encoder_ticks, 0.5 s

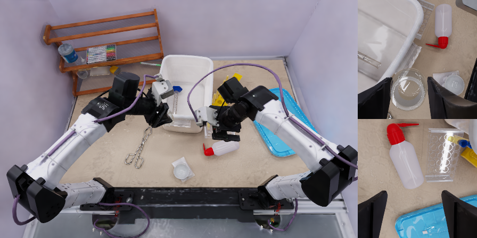R joints 34 78 74 -68 -13 -58, 219 -146 181, 9 34 -94, 99 4 12, 71. L joints -32 70 67 -34 30 18, 248 60 254, 30 -79 -54, -92 -39 6, 46. Camera -143 6 898, 50 2 -87, 0 -100 -2
2435,2940,2887,1271,1901,1390,71,1684,2850,2815,1656,2393,2254,46

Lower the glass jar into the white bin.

2403,2998,2742,1344,1830,1168,72,1688,3083,3013,1701,2322,2203,2
